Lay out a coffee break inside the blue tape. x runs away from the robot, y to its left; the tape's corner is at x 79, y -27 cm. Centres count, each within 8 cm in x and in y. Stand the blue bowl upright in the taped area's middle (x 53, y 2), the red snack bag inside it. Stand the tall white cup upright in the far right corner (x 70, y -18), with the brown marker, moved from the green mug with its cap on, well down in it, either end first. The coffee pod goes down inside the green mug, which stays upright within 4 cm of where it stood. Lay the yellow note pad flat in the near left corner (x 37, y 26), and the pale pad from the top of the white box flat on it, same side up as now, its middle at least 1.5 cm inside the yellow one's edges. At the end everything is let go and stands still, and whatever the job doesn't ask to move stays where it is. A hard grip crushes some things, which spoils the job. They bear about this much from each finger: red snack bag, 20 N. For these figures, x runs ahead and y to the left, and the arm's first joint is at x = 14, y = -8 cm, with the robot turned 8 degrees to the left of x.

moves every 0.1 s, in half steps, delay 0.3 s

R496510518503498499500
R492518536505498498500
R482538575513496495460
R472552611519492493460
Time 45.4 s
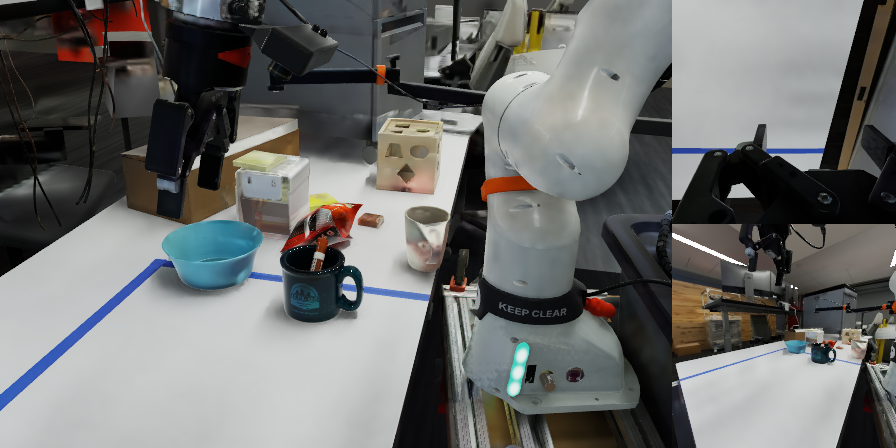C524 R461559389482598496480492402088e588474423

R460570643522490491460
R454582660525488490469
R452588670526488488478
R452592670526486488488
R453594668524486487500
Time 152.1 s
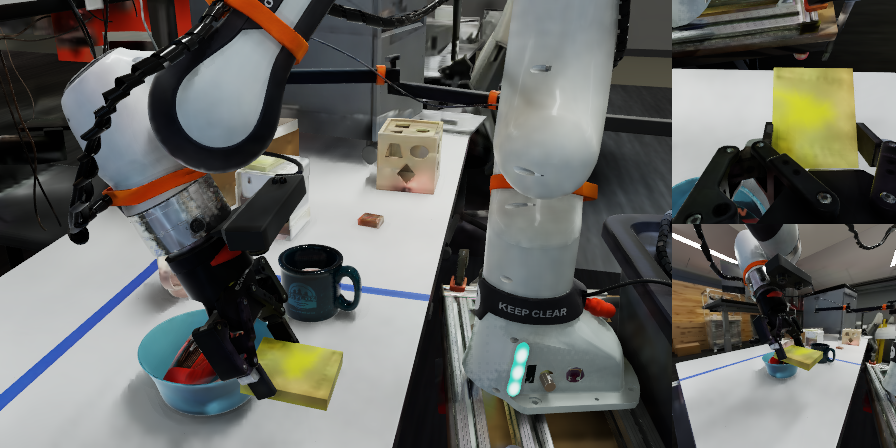C524 R483605387547588492475505403076e541470421

R474598430495490497490
R479586450496494498490
R483560476
R486536493
R487520500
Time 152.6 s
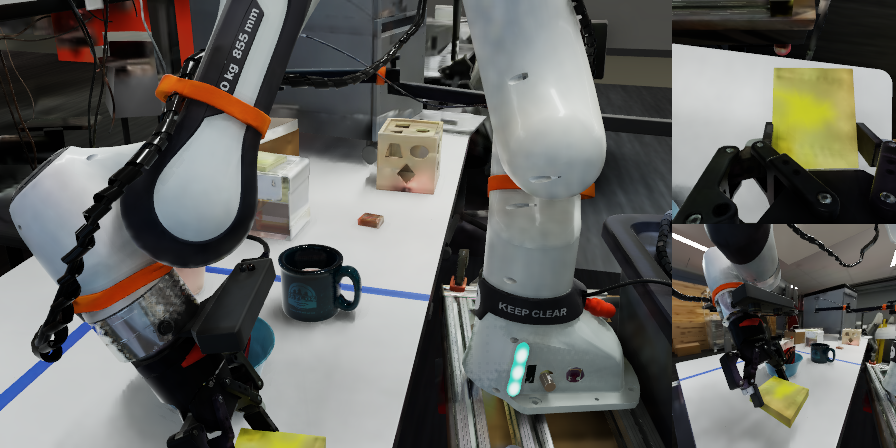C524 R479622369552585493485500401076e514480424

R488510506503500508490
R492508507503500508490
R494508508503500508490
R498506508504500506490
R501504507
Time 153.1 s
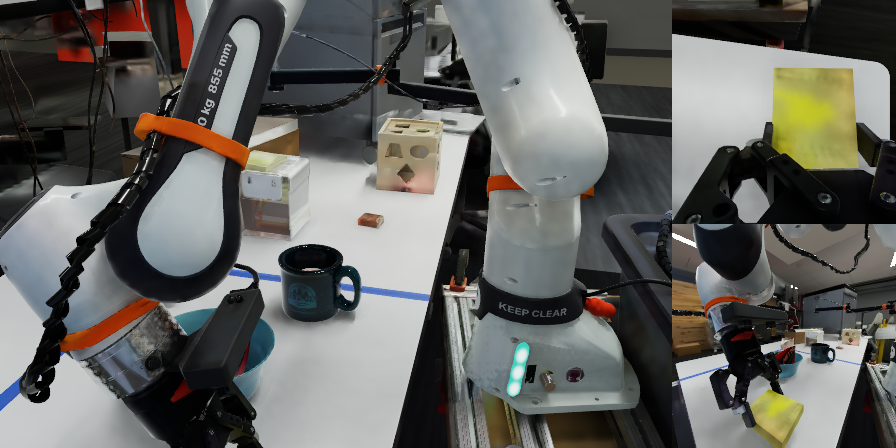C524 R477627366554584491486499401076e507486425

R504502506
R505500507
R505498507
R504496506
R500496504
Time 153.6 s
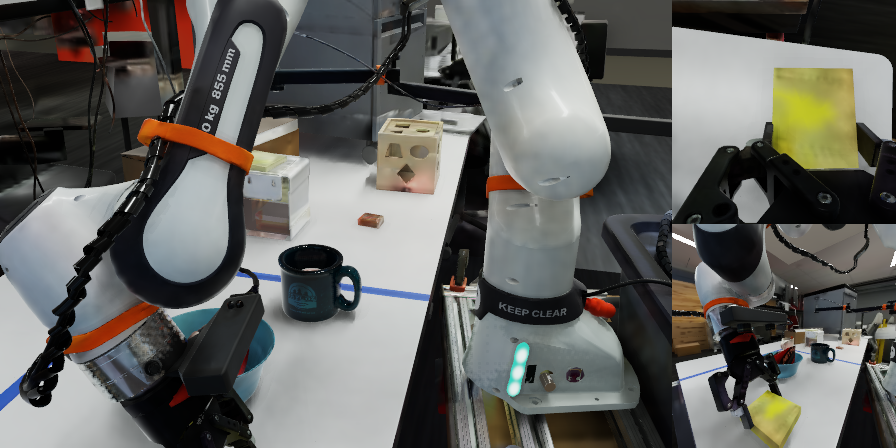C524 R476629366551585492485500401076e507486424

hold
hold
hold
R501518498
R501534498
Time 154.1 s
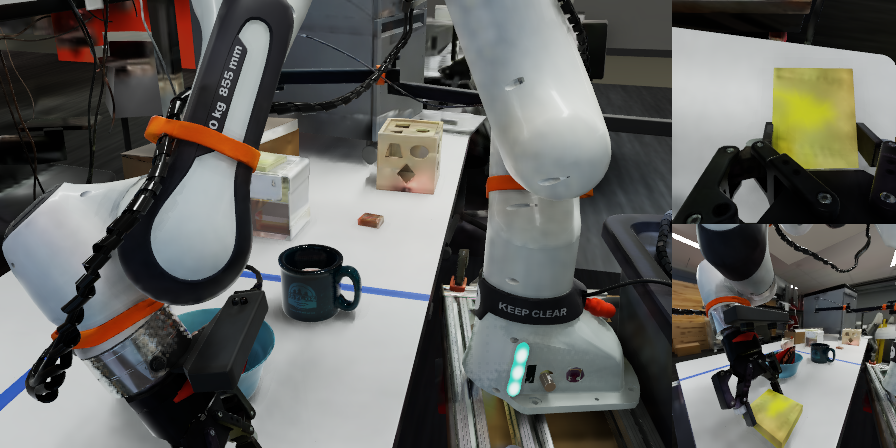C524 R477628367551586493486501401076e508485424

R501542498
R501548494
R500544491
R498540490
R498532490
R496528489
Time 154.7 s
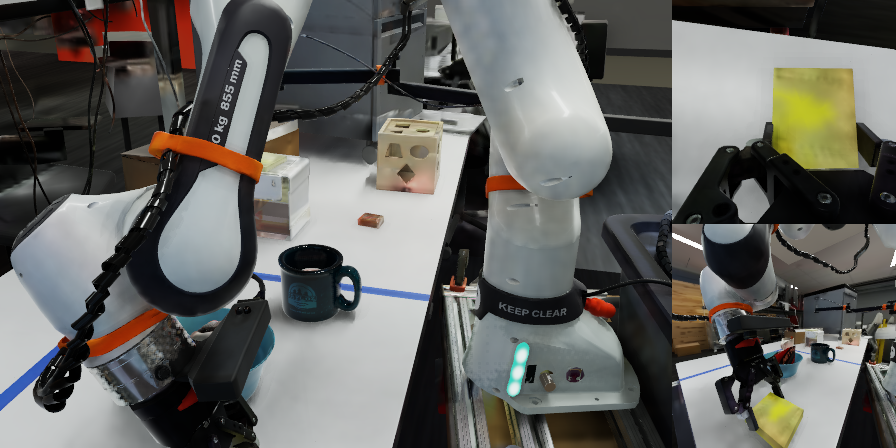C524 R477632368550586493486501401076e507486424

R494522488
R494516488
R494512490497500496514
R492510489499500497513
R492510489499500497513
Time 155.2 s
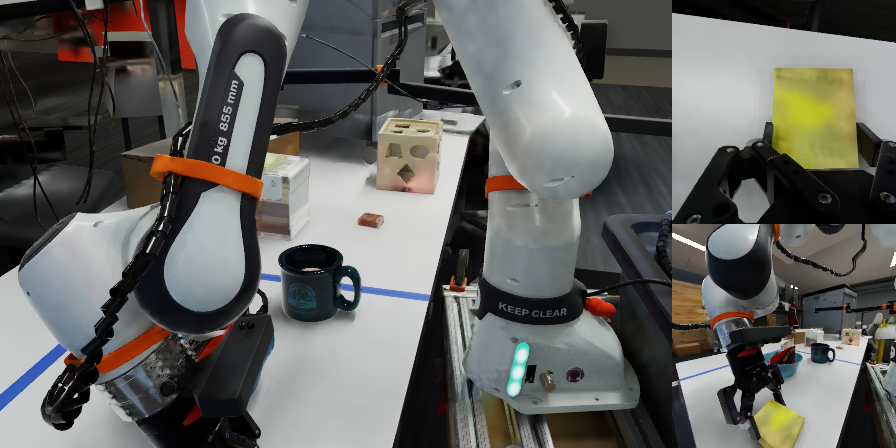C524 R478636369550586493486500401076e504488424

R492510489
R494510490
R496508494
R498506495
hold
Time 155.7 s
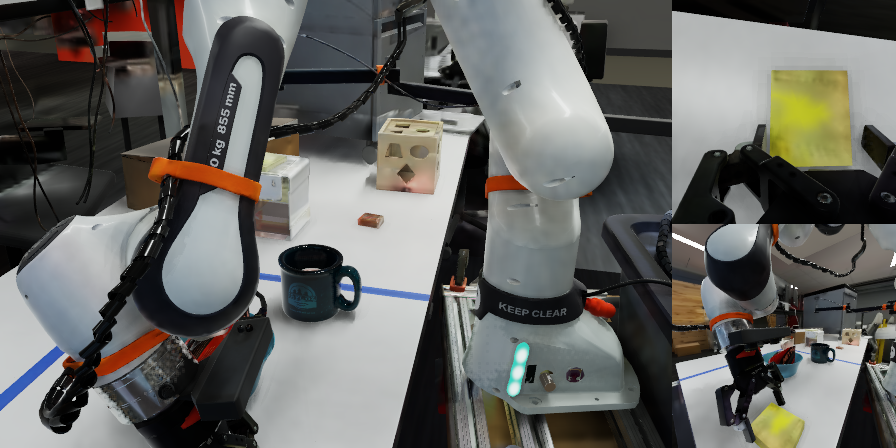C524 R477637368550586493486500401089e503489424

hold
R501496503
R503494504
R503494504
R503494504
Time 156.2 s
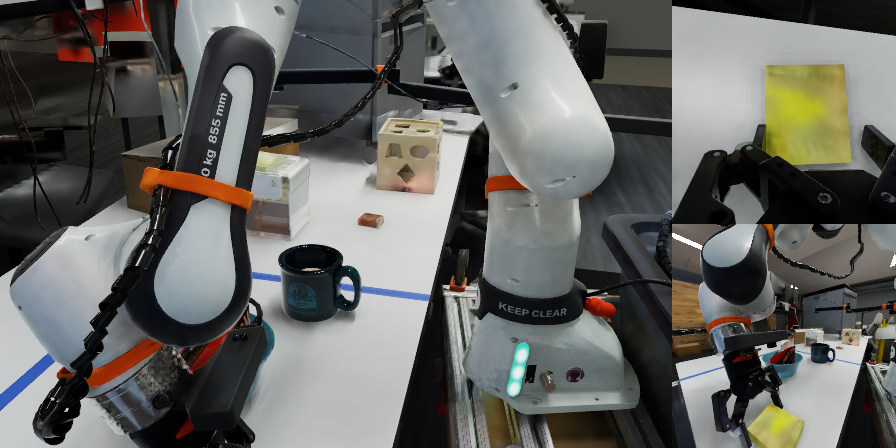C524 R476638367551586492485500401089e501491424

R503494504
R503494504
R501494503
R501496503
R501496503
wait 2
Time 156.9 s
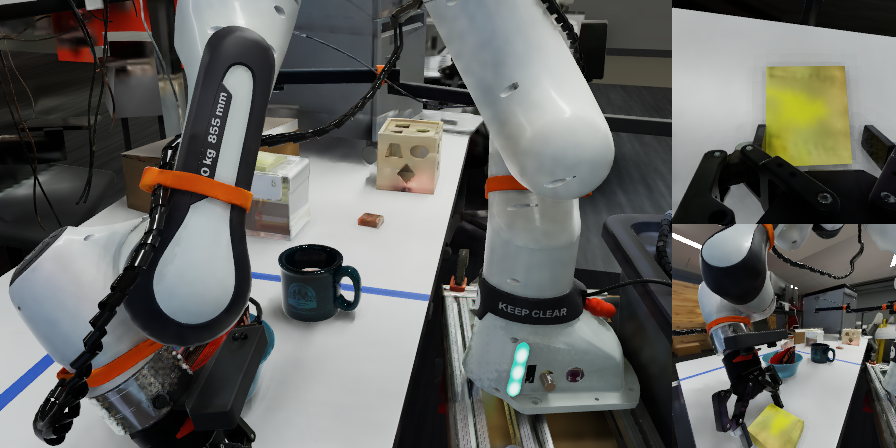C524 R477638367552585492486500401089e501491424

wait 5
R502480501
R502460501
R501436503499498502500
R504418502
R507402519499488502500
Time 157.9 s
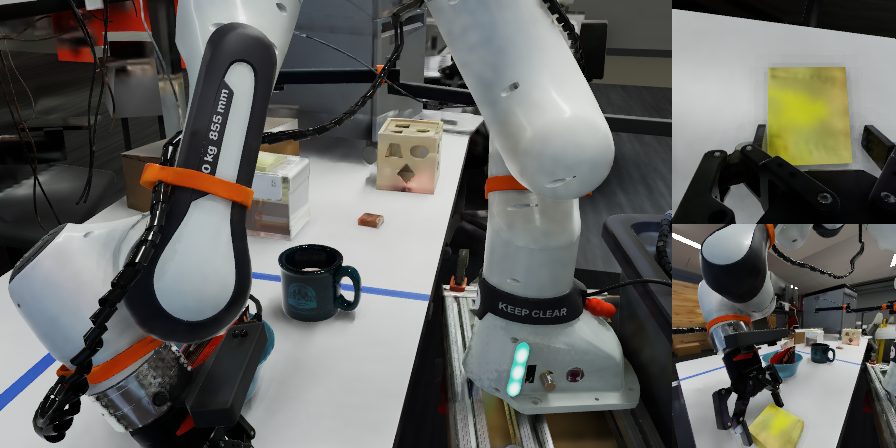C524 R477637367552585493486501401089e503490423

R511394538499478502500
R509394560498470504500
R510396571498466504500
R509402582499466502500
R509408588499464502500
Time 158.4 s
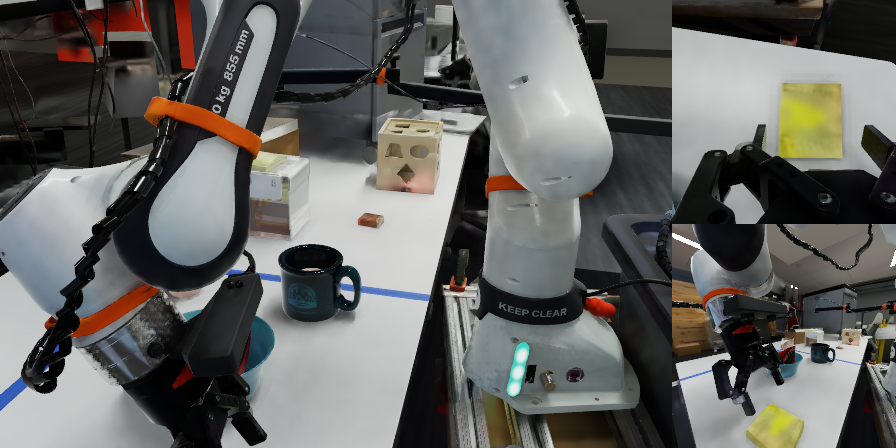C524 R476623370551586499492504400089e512482423

R505418596500464500500
R502426603500462500500
R497432618501462498500
R494436632501460498500
R488444656500460496500
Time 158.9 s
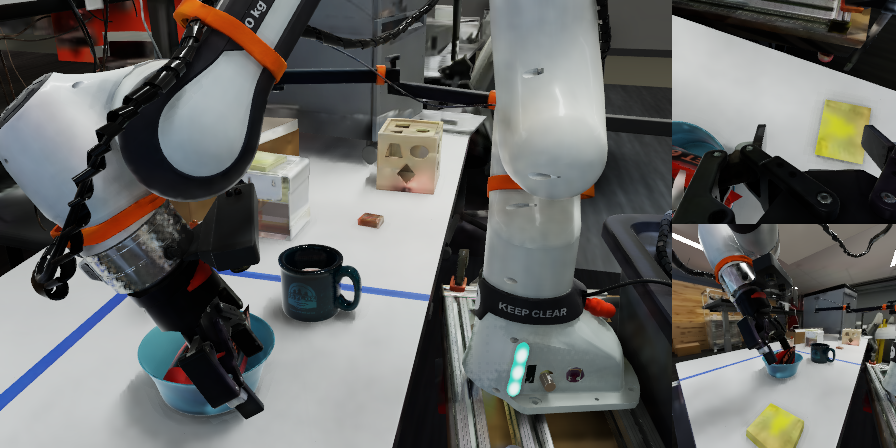C524 R477605385549586511511507401089e529474422

R483450674501460494500
R479462687501462494500
R476472690502462492500
R475484692500464491500
R474492689501466489500
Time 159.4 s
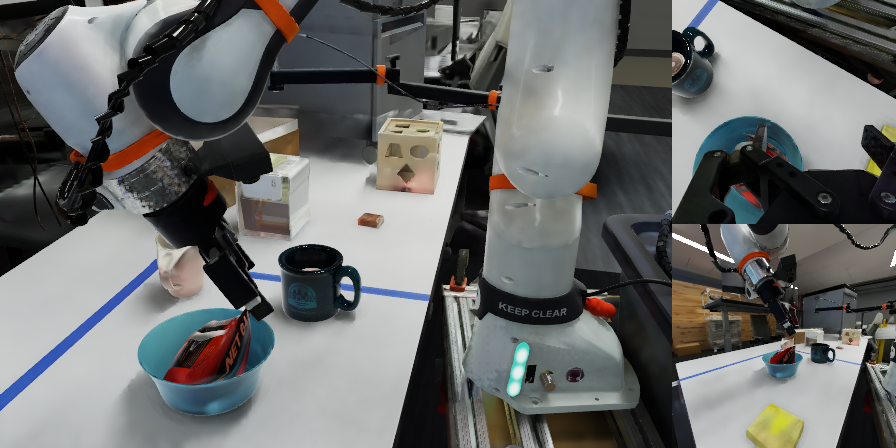C524 R475594408547585524531510405089e540470422

R469500689499468488500
R464508687499468488500
R458516686498466490500
R451524685498466490500
R447528685497466488500
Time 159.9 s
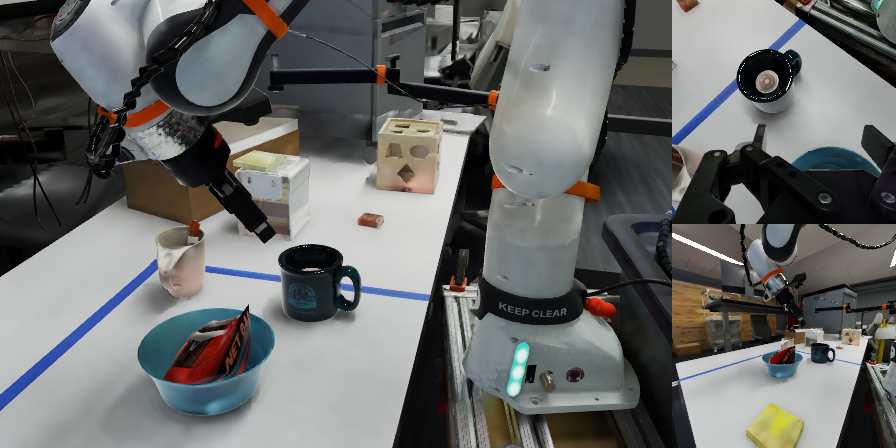C524 R471587450545580539550513414089e543470425

R442530685497468488500
R442532687498466486500
R440532691499466484500
R442532692500464482500
R441532693499462479500
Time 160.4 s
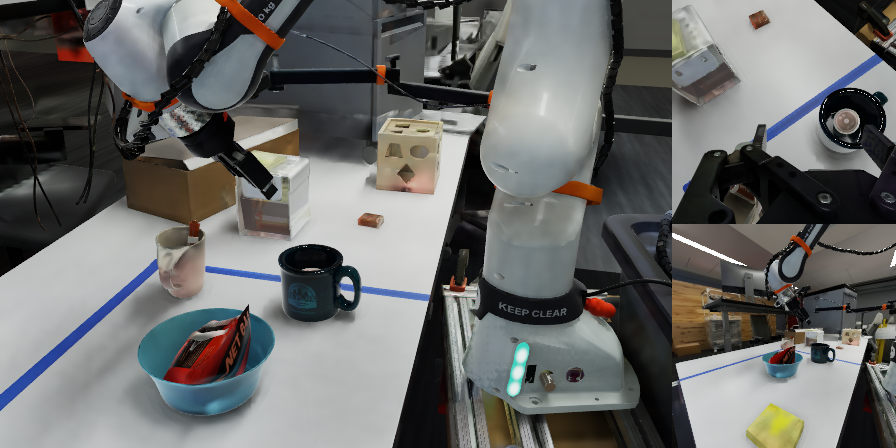C524 R467587486542575550565514425089e538471432

R443532694500462478500
R444532697502462477500
R447534681502464477500
R450536665500468478500
R455536627498474481500
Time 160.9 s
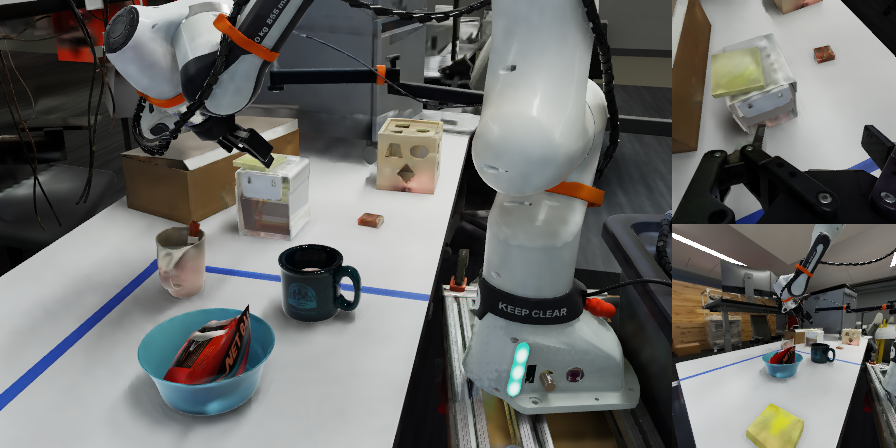C524 R462587521539568562579509440089e529475443

R458536597496478485500
R464534561495484491500
R468532534494486495500
R473530518493490497500
R478528514493490497500
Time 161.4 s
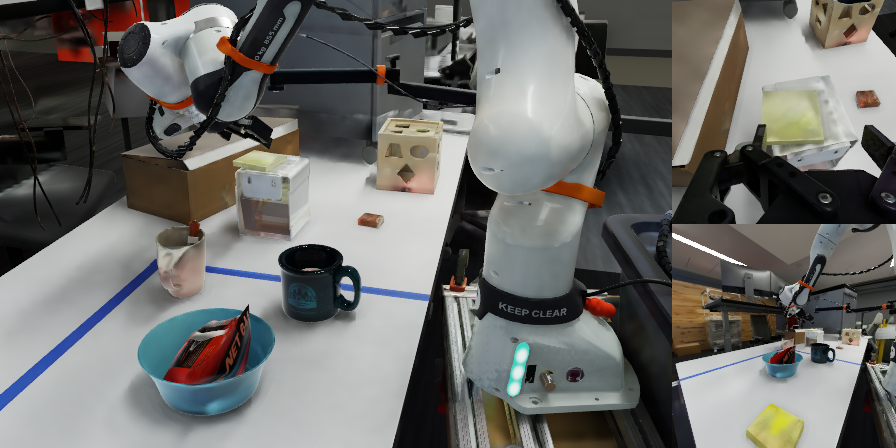C524 R458588546538560570587503451089e521481453

R481526513493492497500
R481528511493492497500
R483526512495494497500
R489520510496496498500
R495510506
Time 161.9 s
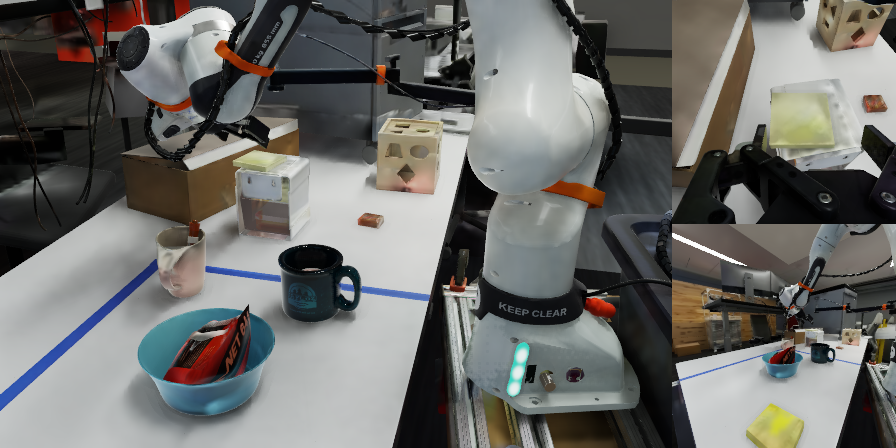C524 R457588548537560571588501453089e520482454

R496502503
R499496497
R500494496
R501496494
R503496495
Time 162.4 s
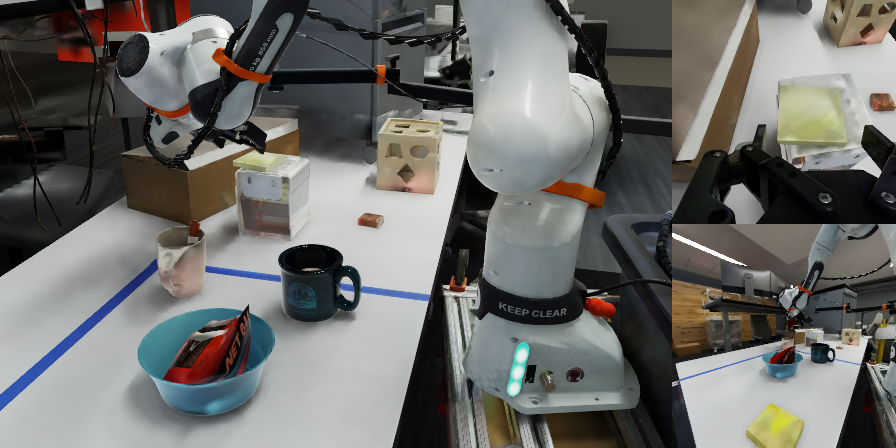C524 R455592550536561571589499455089e518484456

R504496495
R505496498
R505496498
R505496498
R505496498
R504496495
R504498495
R504500495
R506500496
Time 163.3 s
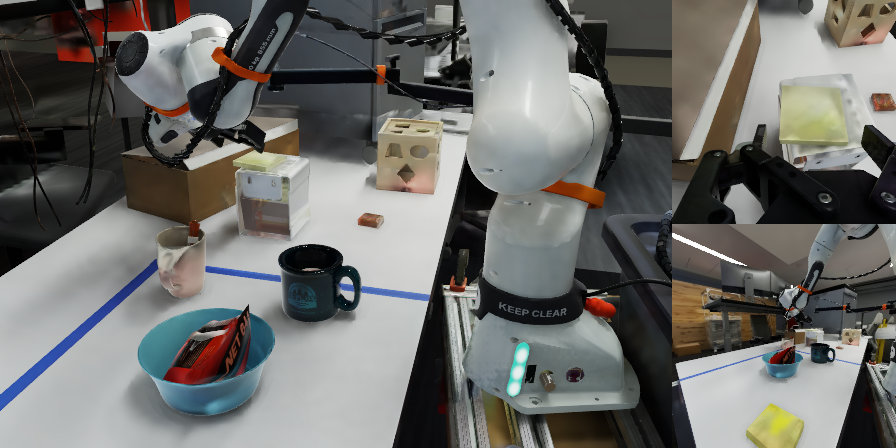C524 R454592550536561571590499456089e518484456

R506502496
R505500498
hold
hold
hold
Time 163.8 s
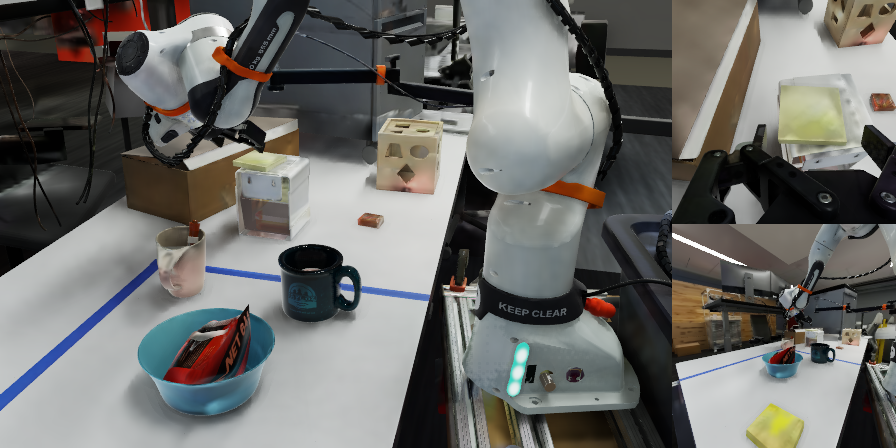C524 R454592550536561571590499456089e518484456

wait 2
R510508507499504502500
R522516515499506502500
R525524525499506502500
R525532532
R516536532
R507538532
R500536529
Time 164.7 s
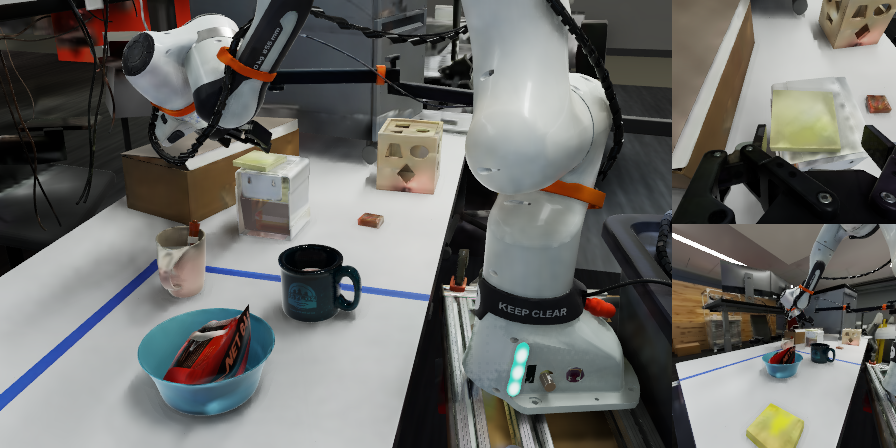C524 R457592551537561570589499454089e519484456

R494534526
R493530523
R491528523
R491526524
R491526524
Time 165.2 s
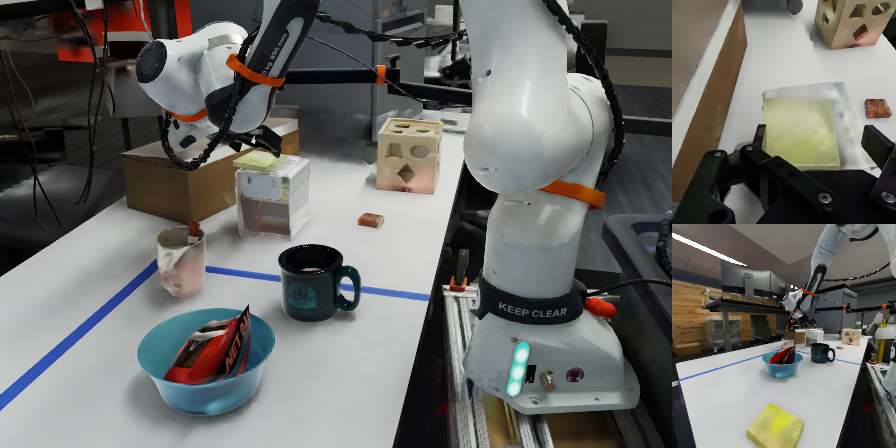C524 R462596555539561569588498453089e519485459

R491526524
R490526526
R487524523
R484520519
R481518516
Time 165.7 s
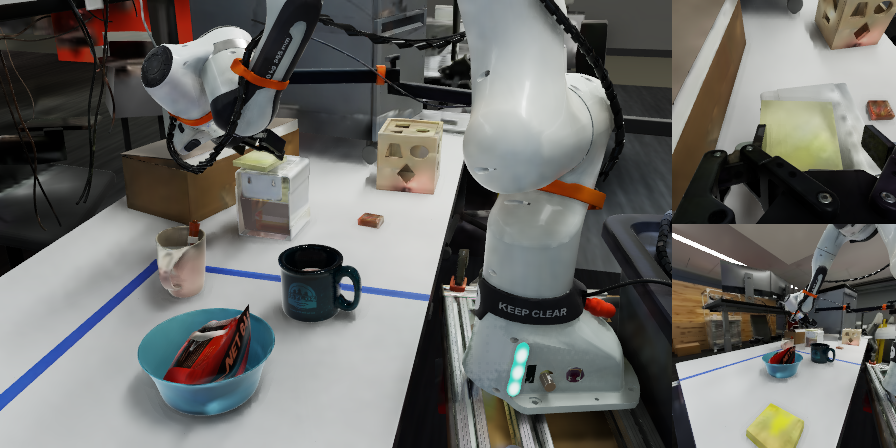C524 R464598557539561569588498453089e518485460

R481516516
R484514515503500504477
R488510512501500503477
R493508505500500500481
R501512498498500499491
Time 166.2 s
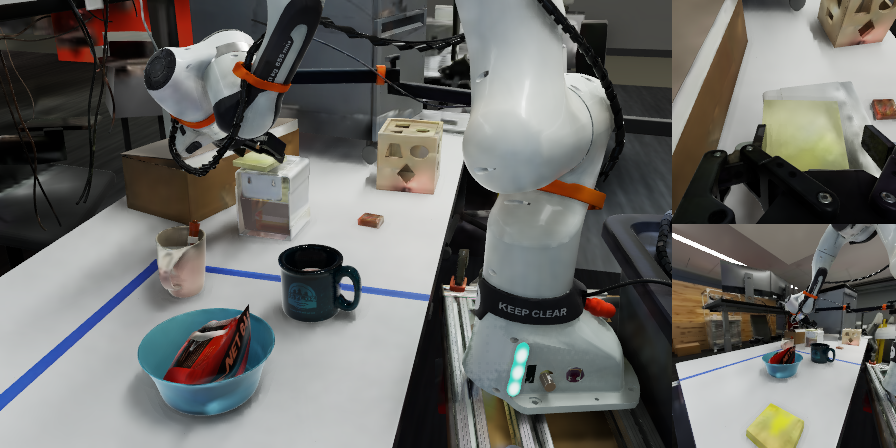C524 R463599559538562569588499453087e518486461

R507516495
R507516495
R505516494
R505516494
R505516494
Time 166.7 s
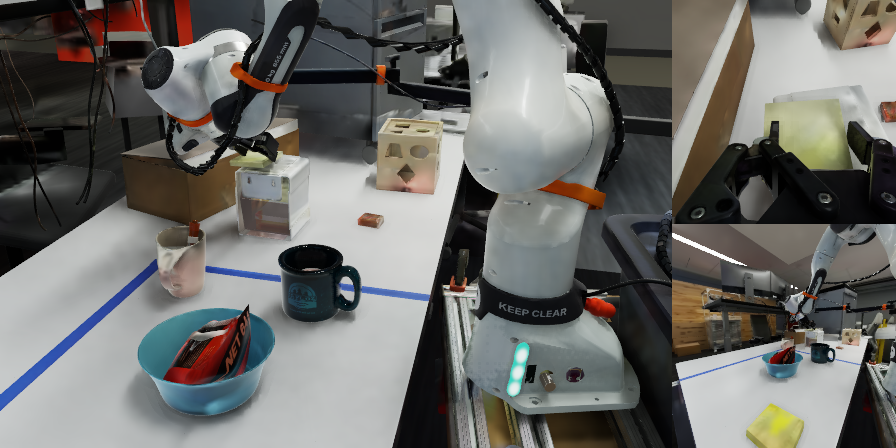C524 R461599560536561570588501453066e517487461

R505516494
R505516494
R505516494
R505516494
R505516494
R505516494
R505516494
R505516494
R505516494
R505516494
R505516494
R505516494
R505516494
R505516494
R505516494
R505506494
R504498495
R504490495
R504482495
R504476495
R504472497
R500470496
R496468494
R496470494496500498522
R499470493496500498522
R499472493497500496519
R499472493497500496510
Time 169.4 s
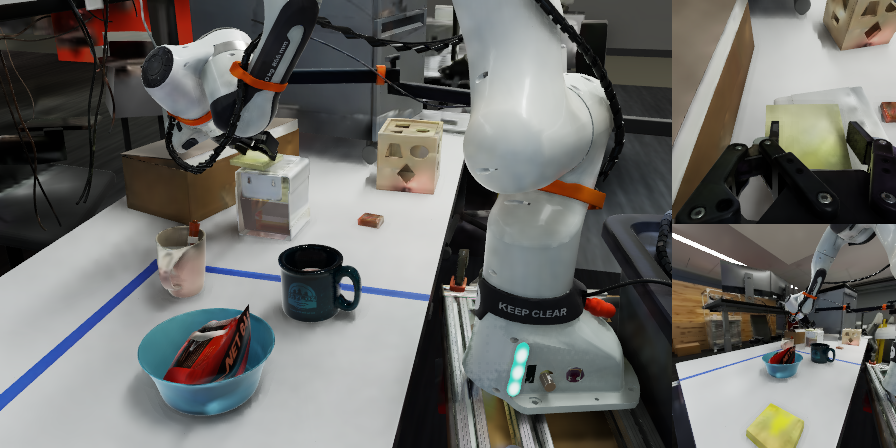C524 R461598561537561570588501453068e517487461

R500472491
R502474492
R505478494
R507484495
R507492495
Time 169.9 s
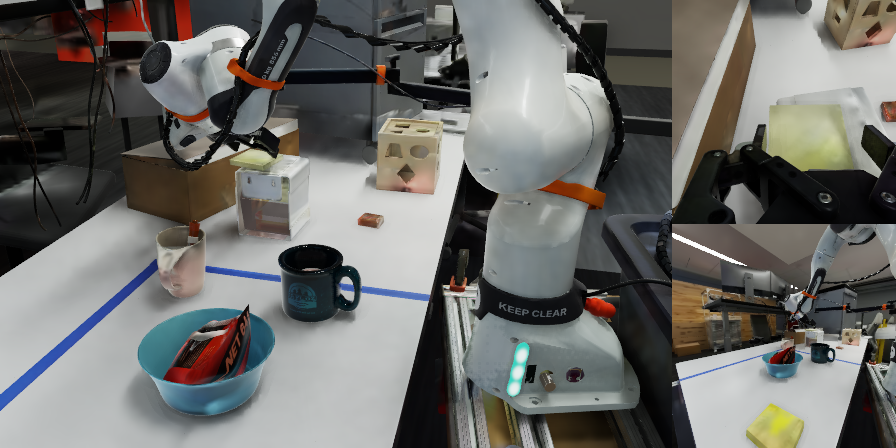C524 R460597561536562570588501453089e517487461

R505500494
R504504495
R504504495
R504504497
R503502499
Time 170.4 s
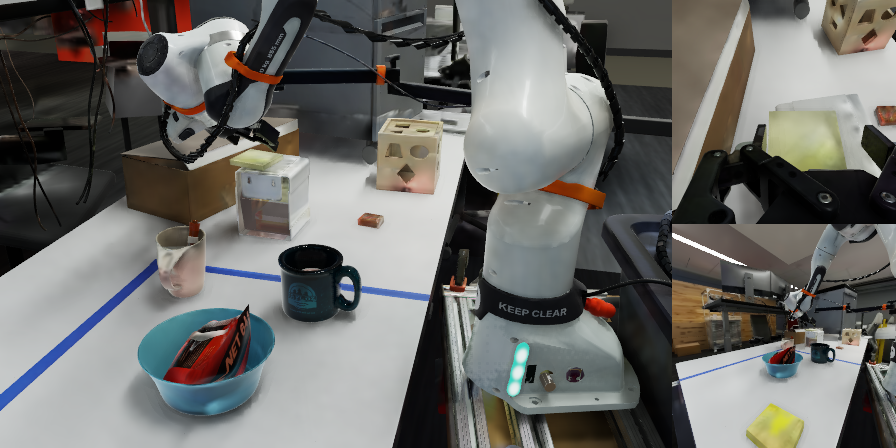C524 R460594561537561570588500453089e518486460

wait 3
R498502504
R497506507499498502500
R496508509499496502500
R494512513
R492514512
R490518511
R490520511
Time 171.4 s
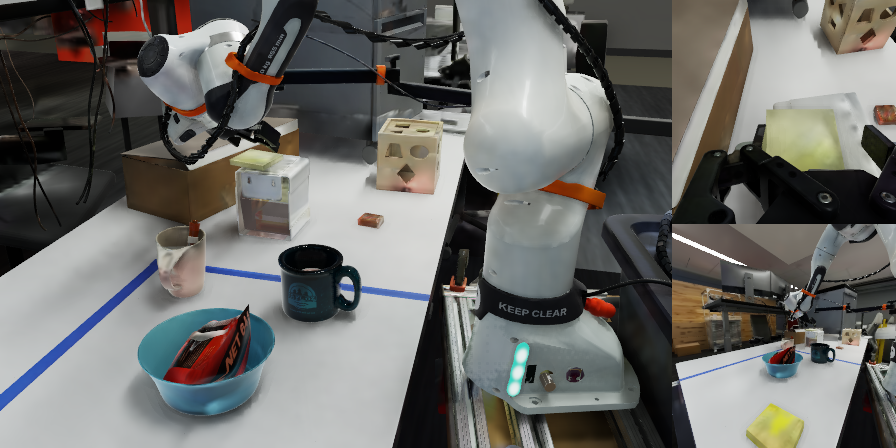C524 R461595560538561569588499453089e518486460

R489524510
R488526512499494502500
R488528512501494503500
R487530514501494503500
R487530514501494503500
R487530514501494503500
